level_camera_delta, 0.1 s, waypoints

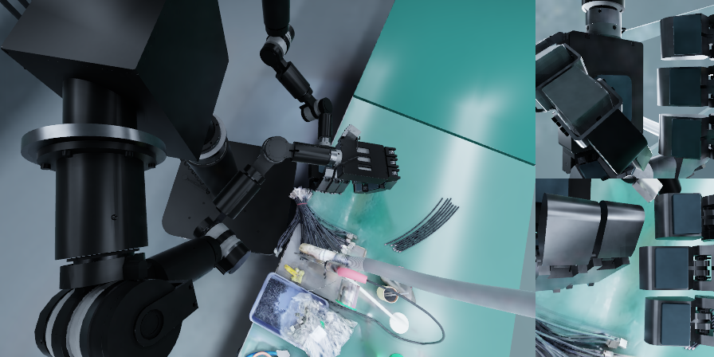R 273 730 282, -12 99 2, -72 -10 68, 11, tips -111 -70 127, -94 -92 117, -65 -103 117, -43 -122 111. L 262 730 272, 30 -94 -15, -66 -9 -75, 26, tips -112 69 129, -97 98 125, -75 118 126, -51 135 118. Base. Camera 920, 0 95 32, 100 0 0

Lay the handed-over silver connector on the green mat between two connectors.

R500500500500500500499t500500500i500500500m500500500 L499496498499501500499t500500500i500499500m500500500r500499500 B500500500
